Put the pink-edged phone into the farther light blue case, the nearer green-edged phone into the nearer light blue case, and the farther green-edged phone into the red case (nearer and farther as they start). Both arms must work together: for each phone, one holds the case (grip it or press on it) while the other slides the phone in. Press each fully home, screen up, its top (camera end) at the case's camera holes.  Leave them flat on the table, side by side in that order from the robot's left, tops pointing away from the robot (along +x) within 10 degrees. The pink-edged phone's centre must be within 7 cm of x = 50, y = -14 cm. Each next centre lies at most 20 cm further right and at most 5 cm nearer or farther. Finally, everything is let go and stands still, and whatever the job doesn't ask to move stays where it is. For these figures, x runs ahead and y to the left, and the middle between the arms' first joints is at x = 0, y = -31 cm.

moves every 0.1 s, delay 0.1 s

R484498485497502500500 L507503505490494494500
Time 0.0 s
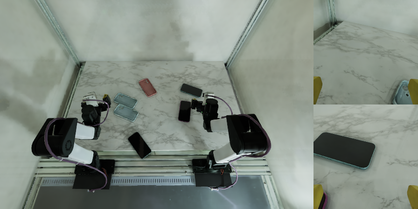C560 R576698371506547588600500493093 L415685366485519597598487518093

R469496471493503501500 L513506511481488488500
R457492458491505501500 L518505516474483483500
R461490454490509501500 L515507516470479481500
R468498451487513500500 L510523507463476480500
R472502450485515499500 L509532500459475481500
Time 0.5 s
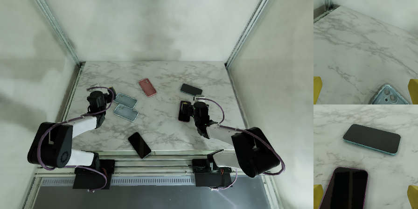C560 R558695360501553585600502498093 L424681375481539590592476531093

R480500460488516499500 L510537496457475481500
R487499467491516499500 L512536493456476481500
R502506479495515498500 L513531490457476481500
R509512488498512498500 L516527488458477481500
R511510495499509497500 L520526486458478480500
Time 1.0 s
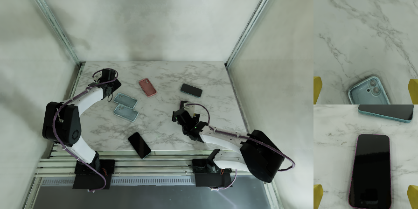C560 R546697347507564577599501490093 L430686385476578558573475564093

R509504498501506498500 L522524484457478479500
R507501498501504498500 L519524481460480481500
R507500498501504497500 L517523477462482482500
R506500498501503497500 L508526470469487488500
R506500498501503497500 L502527470476490492500
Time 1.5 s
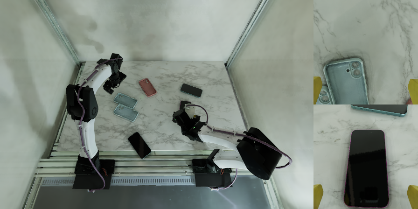C560 R547699346510565576599502486093 L439691392487596526555485582093

R506501498500502497500 L500521471483494496500
R505502498 L500513479488496498500
R503502498 L499509482490497499500
R502502499 L498509483490498500500
L497509483491498500500
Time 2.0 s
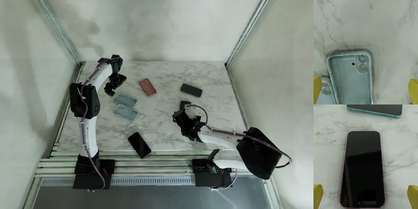C560 R548698346513563576599499483093 L441695388492599513548493587093

L497509484491498500500
L497508486492498500500
L497507489493499500500
L498503493496499500500
L499499498
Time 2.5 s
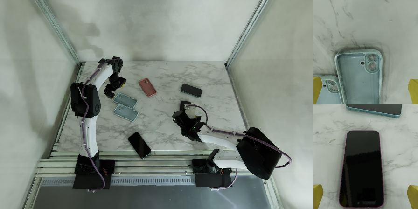C560 R548699346514564576599499483093 L440698385492600505547500588093

L500497501
L500497502
L500497503
L500497503
L500497503
L500497503
L501497503
L501497502
L500498502
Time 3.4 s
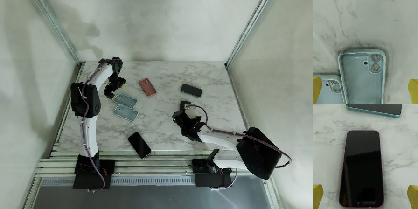C560 R548699346514564576599499483093 L440698384492600504546501589093

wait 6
R497504502 L500502498501499500500
R495509504 L500505496501497500500
R495512505 L500509495501496500500
R494512506502501502500 L500512494501496500500
R494505506503501504500 L500507497502497500500
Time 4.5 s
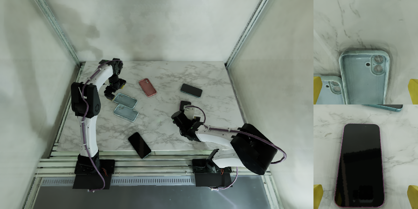C560 R549703345516566574598496483093 L439700383491600502545502589093

R494504506504500504500 L501504500503498499500
R494502506504501504500 L501503502504499499500
R495505505503501504500 L501505501504499499500
R495503505503501504500 L501504501503499500500
R496499505504501504500 L501503502503499500500
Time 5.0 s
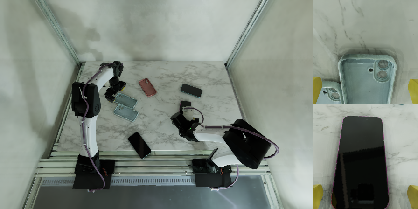C560 R548707346516566574598495483093 L439704382491600501543503590093

R495497505504501504500 L501503502504500499500
R496496505503501504500 L501506501503500499500
R496496504503501503500 L501506500
R497496503503501503500 L501501501
R497496503502500503500
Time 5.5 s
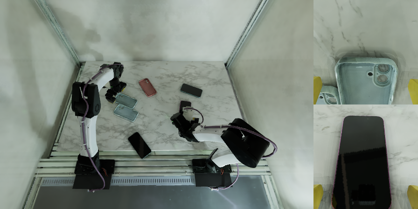C560 R548708346515565574599496483093 L439706382492600502543502590093

R497497503502501503500
R498497502
R498498501
hold
L501496501
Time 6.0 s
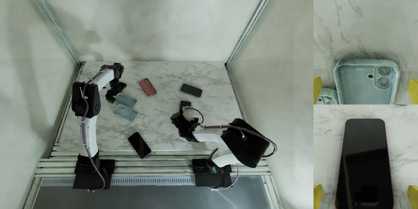C560 R547707347514564575598499483093 L439707382492600502543502590093

L501495502
L501496502
L500498501
hold
hold
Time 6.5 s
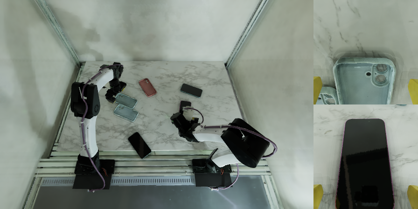C560 R547707347514564576598499482093 L440706382492600505543499590093

hold
R500503500 L500504498
R499507500 L500508497
R499510499 L500511496
R500514498 L500512498
R501515497 L500511500
R501514498 L501511502
R501513498 L501513502
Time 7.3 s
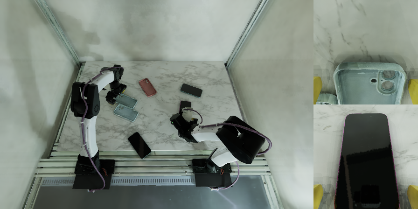C560 R547710347514564576598500483093 L439710381492600504543500590093

R500512498 L501514502
R501510498500500499492 L500515501
R502509496499499498492 L500516500
R502508495497499499467 L500516499
R501507495497498499471 L500516498
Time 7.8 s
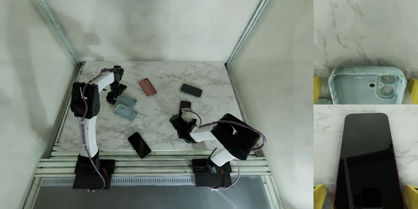C560 R547711347514561578598501481079 L439711381492600505543499590093

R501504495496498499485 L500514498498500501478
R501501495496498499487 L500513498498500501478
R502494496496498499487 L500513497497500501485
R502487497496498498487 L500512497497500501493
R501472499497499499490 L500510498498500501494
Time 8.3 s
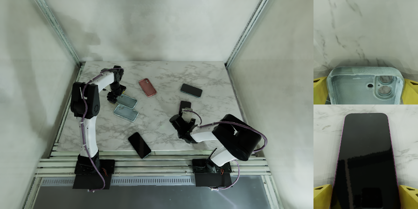C560 R547711347514563577598500482072 L439711382492600506543498590075

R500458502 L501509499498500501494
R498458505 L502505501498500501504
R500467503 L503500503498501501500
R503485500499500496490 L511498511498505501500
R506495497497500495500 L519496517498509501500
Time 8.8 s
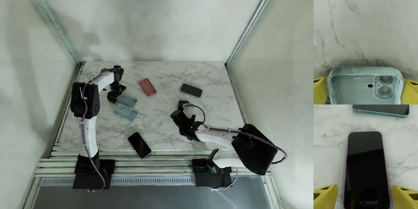C560 R545699347511563577598503483059 L440710383493599507543497590075

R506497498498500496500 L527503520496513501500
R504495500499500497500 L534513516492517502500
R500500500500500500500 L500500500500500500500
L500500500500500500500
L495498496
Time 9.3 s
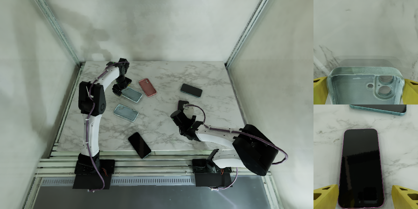C560 R546700346513564576599501483058 L447706392495599513551492586075

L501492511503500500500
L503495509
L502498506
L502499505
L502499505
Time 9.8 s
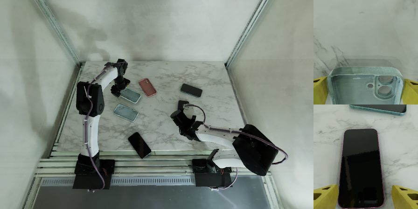C560 R546700346513564576599501483058 L446705392495599513550491586075

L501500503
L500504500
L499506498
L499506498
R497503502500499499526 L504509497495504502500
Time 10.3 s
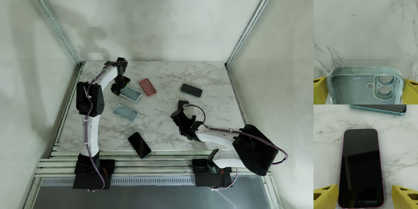C560 R546700346513564576599501483058 L447703393495599516549489586075

R495507504500498499526 L509513496492508503500
R494512505500498498524 L512516494489511504500
R495516504500497498510 L514517489487513504500
R496518502500498498505 L511516487489511504500
R499519501 L506514486491508503500
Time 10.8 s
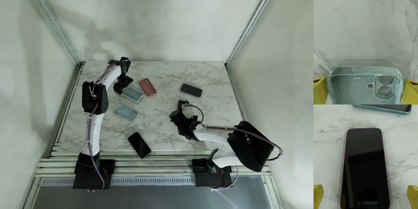C560 R544702348512563576599501484093 L450706396495599511556494583075

R501517499 L501511487493505503500
R502512498 L500511490494504502500
R502508498 L500513491495503502500
R503507497 L500515492496503502500
R504508496498499497500 L500516493496503501500
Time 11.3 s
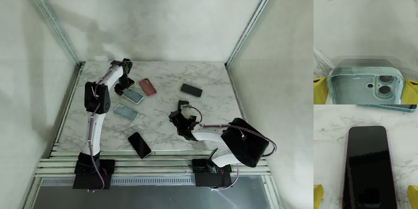C560 R543704349511562577599502484093 L451708394494600507559498581075

R504509496498499497500 L500516493496502501500
R504508496498499497500 L500519493497502501500
R502505498 L500521493497502501500
R501502499 L500519493497502501500
L501515496
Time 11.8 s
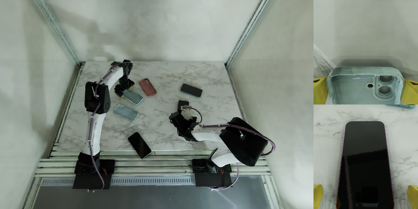C560 R544706348512563576599499485093 L451710393493600505560500580075

L501513497
L501513497
L501513496
L501513496
L501512496
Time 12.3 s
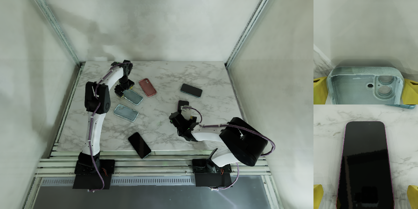C560 R544706348512563576599499485093 L451711393493600506560500580075

L501512495
L501512495
R500504499 L501512495
R500508499 L501512495
R499511498 L501512495
R498511499 L501512495
R497509500 L501512495
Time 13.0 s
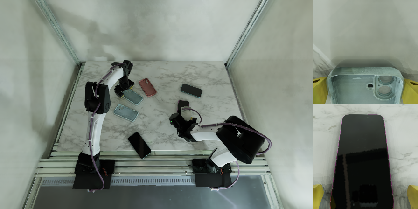C560 R545710347513564575599497485093 L451711393493600506560500580075

R496508500 L501512495
R496508499 L501512495
R498511497 L501512495
R500510496498499500492 L501512495
R501510494497499499492 L501512495
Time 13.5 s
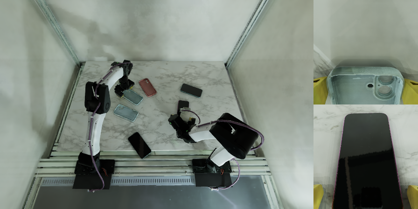C560 R544711348512561578599500485091 L451711393493600506560500580075

R501509493495499499468 L501512495
R501507493495499499472 L501512495
R501505493495498499485 L501512495
R501502494495499499487 L501512495
R501495495495499499487 L501512495
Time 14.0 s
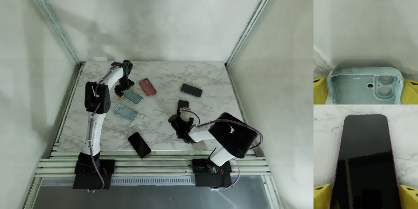C560 R544711348512560579599500485072 L451711393493600506560500580075

R501487496495499499487 L501512495
R500471497495499500490 L501512495
R498458500497499501490 L501512495
R495457503 L501512495
R496464504 L501512495
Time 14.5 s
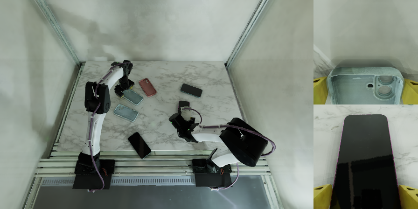C560 R545707346512565575599497486072 L451711393493600506560500580075

R499479502 L501512495
R500486501 L501512495
R497485504 L501512495
R495482507503500503490 L501512495
R494481508504500504490 L501512495
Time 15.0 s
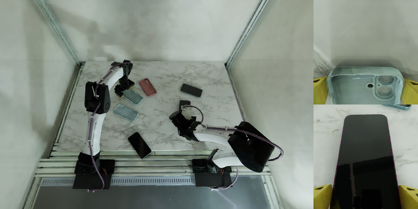C560 R545703345513567573599495487072 L451711393493600506560500580075

R493480508505501504490 L501512495
R473482515505489505490 L501512495
R455489519504478503490 L501512495
R439495522503468502490 L501512495
R428498524504463502490 L501512495
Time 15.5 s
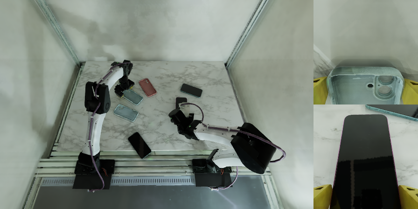C560 R539699349504565576600497497072 L451711393493600506560500580075

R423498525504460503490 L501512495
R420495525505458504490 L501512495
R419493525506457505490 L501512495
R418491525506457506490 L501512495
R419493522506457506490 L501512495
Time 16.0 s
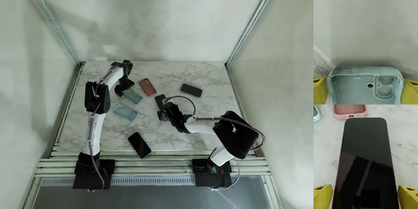C560 R514700358471565570591497541065 L451711393493600506560500580075

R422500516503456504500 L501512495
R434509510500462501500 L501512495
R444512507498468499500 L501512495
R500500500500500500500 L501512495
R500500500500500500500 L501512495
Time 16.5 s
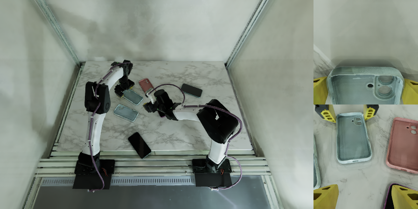C560 R490695368443559557569497572058 L451711393493600506560500580075

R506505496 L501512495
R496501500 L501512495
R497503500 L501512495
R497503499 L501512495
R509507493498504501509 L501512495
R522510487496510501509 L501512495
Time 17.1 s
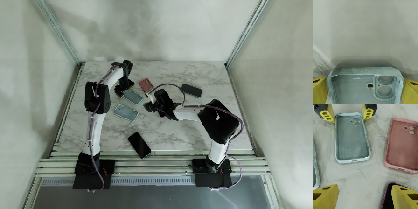C560 R491695368445560558570496571058 L451711393493600506560500580075

R534514481495515501515 L501512495
R540513478495517502510 L501512495
R540510480496519503514 L501512495
R537509482497519503509 L501512495
R527507487498515503505 L501512495
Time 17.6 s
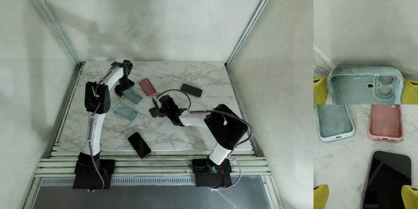C560 R505700362456564563581498558082 L451711393493600506560500580075

R522508488498513503509 L501512495
R519509488498511503509 L501512495
R519510486498510502505 L501512495
R513507489499507502500 L501512495
R508509491500505502500 L501512495
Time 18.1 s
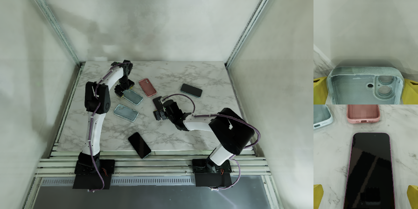C560 R513702359466565568589499545093 L451711393493600506560500580075

R505511493500503502500 L501512495
R504514492499502502500 L501512495
R503512493 L501512495
R502515493 L501512495
R502518493 L501512495
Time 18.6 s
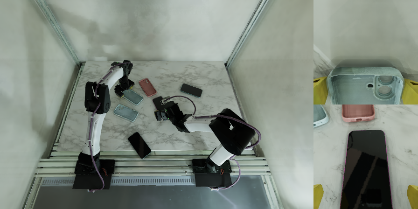C560 R515702358467564569590500543093 L451711393493600506560500580075

R502521493 L501512495
R503524492 L501512495
R503522492 L501512495
R503519492 L501512495
R503516493 L501512495
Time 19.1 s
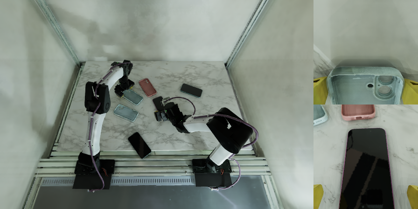C560 R514704358467563570590501543093 L451711393493600506560500580075

R503516492 L501512495
R503517492 L501512495
R503517492 L501512495
R503515492 L501512495
R501508495 L501512495
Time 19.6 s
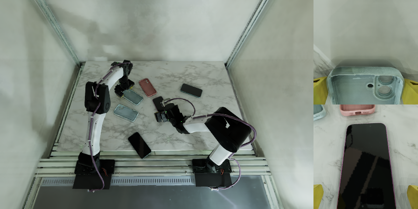C560 R515707357467565569591501542093 L451711393493600506560500580075

R500502498 L501512495
L501512495
L501512495
L501512495
L501512495
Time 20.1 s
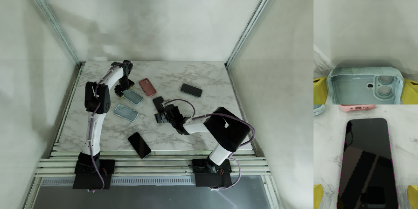C560 R515708356467565569591502542093 L451711393493600506560500580075

R500504500501500500500 L501512495
R500507501 L501512495
R500510502502500500500 L501512495
R499508503503500500500 L501512495
R499506504504500501500 L501512495
R498505504504500501500 L501512495
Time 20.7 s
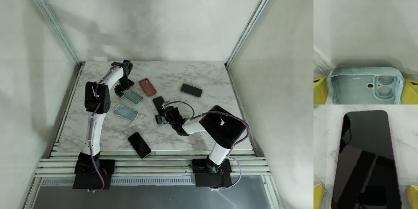C560 R515711356468564570591501542093 L451711393493600506560500580075

R499506502 L501512495
R500508500 L501512495
R501511498500499499500 L501512495
R502511497500498498492 L501512495
R503511496499498498492 L501512495
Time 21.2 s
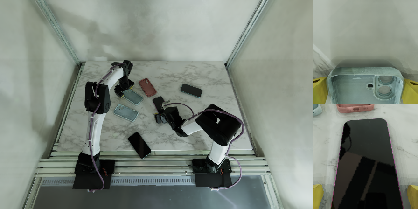C560 R515711359467559574591501540091 L451711393493600506560500580075

R502510495497498497468 L501512495
R501508494496497497472 L501512495
R501508494496497497485 L501512495
R501507494496497497486 L501512495
R501506494496497497486 L501512495
R501506494495497497486 L501512495
R501506494495497497490 L501512495
R501506494495497497490 L501512495
R501506494495497497490 L501512495
R501506494496497497490 L501512495
R502506494496498497490 L501512495
R502506494496498497490 L501512495
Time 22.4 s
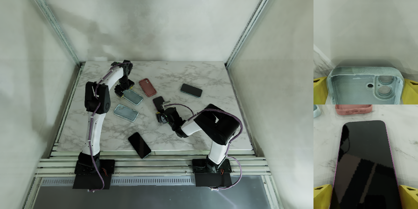C560 R515711359467557575592500540072 L451711393493600506560500580075

R502506495496498498490 L501512495
R501506495496498498490 L501512495
R501506496497498498490 L501512495
R499505496498498499490 L501512495
R500505497 L501512495
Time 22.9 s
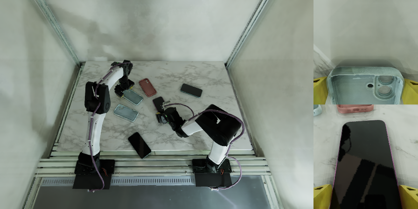C560 R515711358467558574591500541072 L451711393493600506560500580075

R500505498 L501512495
R500505498 L501512495
R500505498 L501512495
R500504498 L501512495
R501504498 L501512495
R501504499 L501512495
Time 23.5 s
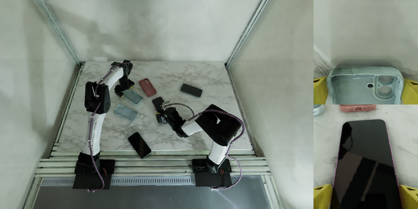C560 R514711358466559573591500542072 L451711393493600506560500580075

R502504499 L501512495
R502503499 L501512495
R502503499 L501512495
R501497500 L501512495
R500492501 L501512495
R500483502 L501512495
R500475502 L501512495
R501467503 L501512495
R501460505502502500490 L501512495
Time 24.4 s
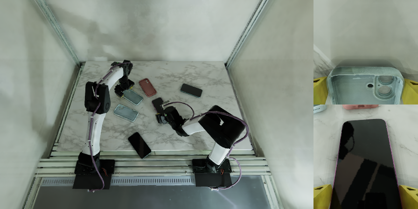C560 R514710356466563570590500544072 L451711393493600506560500580075

R500463509505503502490 L501512495
R498466512507504503490 L501512495
R496469516509504505490 L501512495
R495469517510504505490 L501512495
R495469517511504506490 L501512495
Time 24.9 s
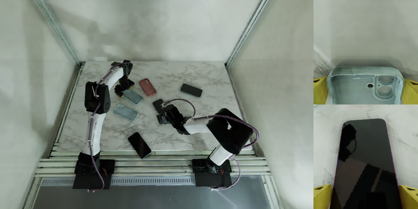C560 R516708354468569565589499545072 L451711393493600506560500580075

R495470516511504506490 L501512495
R495470516510504506490 L501512495
R494471516510504506490 L501512495
R494473516510503506490 L501512495
R494477514509503506490 L501512495
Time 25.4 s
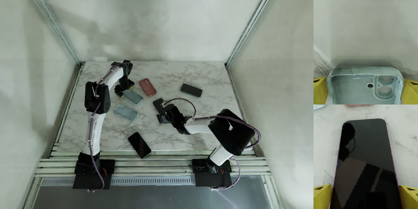C560 R516706354468568566589499545072 L451711393493600506560500580075

R495484510507502505490 L501512495
R495488508505501504490 L501512495
R495491506504500503490 L501512495
R496493504502500503490 L501512495
R498496502 L501512495
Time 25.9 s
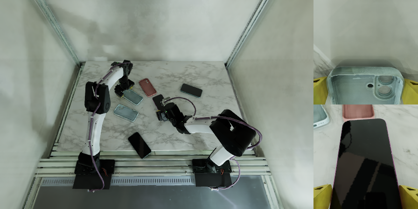C560 R515701357467562571591499542072 L451711393493600506560500580075

L501512495
L501512495
L501512495
L501512495
R485500504500493501490 L501512495
R471500508500485501490 L501512495
R468501508500484501490 L501512495
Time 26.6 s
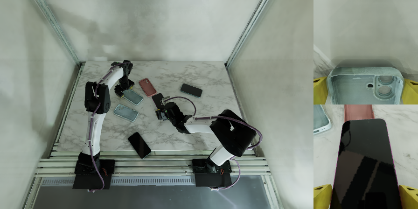C560 R513699359465560572590500544072 L451711393493600506560500580075

R462508508498480500490 L501512495
R459516504496477499490 L501512495
R464518502496479498490 L501512495
R462517502496477499490 L501512495
R463517501496477499490 L501512495
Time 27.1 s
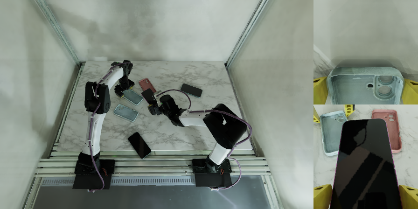C560 R500696365449556565580502560072 L451711393493600506560500580075

R465518501496478499490 L501512495
R469521499495481497490 L501512495
R475524496494484496490 L501512495
R479526496493486495490 L501512495
R484528494492488494490 L501512495
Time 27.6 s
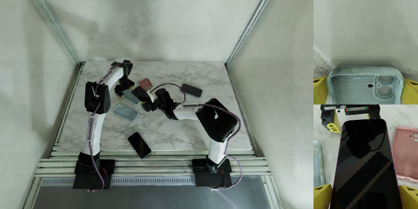C560 R488694370437554556568502574072 L451711393493600506560500580075

R488531493491491493490 L501512495
R491532494491493493490 L501512495
R493533494491494493490 L501512495
R493533493490495493490 L501512495
R493533493490495493490 L501512495
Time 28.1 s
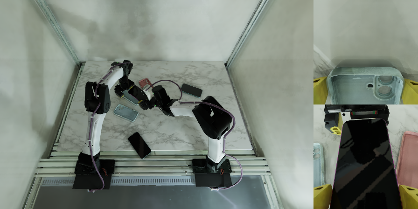C560 R483694372435555553564502577072 L451711393493600506560500580075

R494531492491495493490 L501512495
R496531490491495494490 L501512495
R498531488492495494490 L501512495
R498531488492495494490 L501512495
R498530488493495495490 L501512495
